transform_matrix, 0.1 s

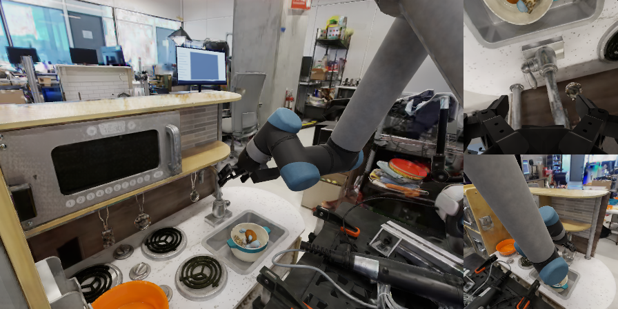R 660 -100 222, 58 -1 -81, 19 97 12, 85. Camera 234 393 572, 61 -70 -37, -74 -67 5
matrix: -0.793 0.189 0.579 0.660 0.226 0.974 -0.009 -0.100 -0.566 0.123 -0.815 0.222; gripper: 0.085

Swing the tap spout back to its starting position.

matrix: -0.740 0.304 0.600 0.662 0.238 0.953 -0.188 -0.086 -0.629 0.003 -0.778 0.217
